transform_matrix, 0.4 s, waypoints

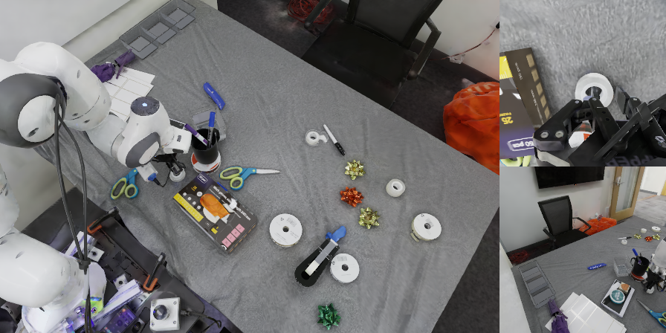R 424 87 23, 0 -1 -100, 23 97 -1, 30. Camera 193 -443 1052, 35 29 -89, 64 -77 0
matrix: -0.973 0.229 0.000 0.424 0.229 0.973 -0.006 0.087 -0.001 -0.006 -1.000 0.023; gripper: 0.030

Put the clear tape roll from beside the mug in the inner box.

matrix: -0.973 0.229 -0.002 0.424 0.229 0.973 -0.004 0.087 0.001 -0.005 -1.000 0.023
